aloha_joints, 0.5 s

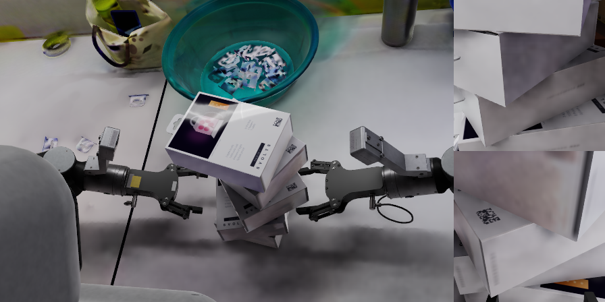R joints 21 46 -36 -70 36 -16 76, 385 -130 69, 0 96 -29, 100 0 -1, 70. L joints -56 50 100 -74 -59 -30 -50, 386 72 59, 1 -95 -30, -100 -2 0, 70. Camera 1 -200 802, 52 25 -82, 13 -97 -21
[-0.983, 0.881, 1.738, -1.295, -1.038, -0.516, -0.871, 1.00, 0.372, 0.798, -0.633, -1.216, 0.626, -0.271, 1.324, 1.00]

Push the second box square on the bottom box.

[-0.945, 0.963, 1.749, -1.561, -0.968, -0.452, -0.553, 1.00, 0.710, 0.754, -1.093, -1.019, 0.848, -0.418, 1.386, 1.00]
